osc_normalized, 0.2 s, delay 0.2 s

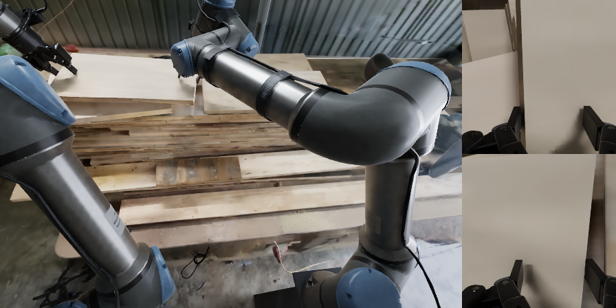R 714 81 334, 19 32 -93, 0 -94 -33, 62. L 743 499 326, 14 -35 -93, -12 -94 33, 62. Camera 25 43 849, 55 -13 -82, -10 -99 9

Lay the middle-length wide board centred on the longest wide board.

[0.006, -0.064, 0.001, -0.005, 0.002, 0.008, -0.41, 0.001, -0.067, -0.002, 0.000, 0.000, 0.000, -0.41]
